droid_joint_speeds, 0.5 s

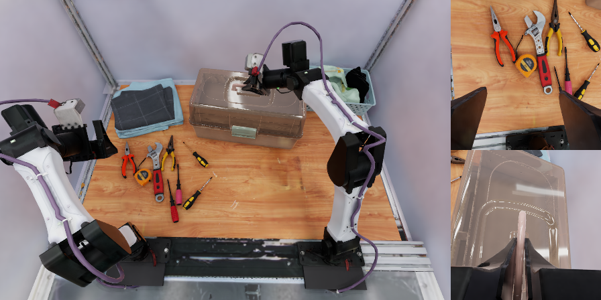R joints 18 116 110 -27 -51 -55, 487 -32 251, 27 89 -36, 90 -10 42, 9. L joints 39 68 75 -67 32 25, 237 392 245, 66 -15 -74, 1 -98 20, 88. Camera -114 12 854, 50 2 -86, 2 -100 -2

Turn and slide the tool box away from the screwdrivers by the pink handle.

[-0.02, 0.04, 0.04, -0.02, -0.02, -0.02, 1.00, 0.00, 0.00, 0.00, 0.00, 0.00, 0.00, 0.00]
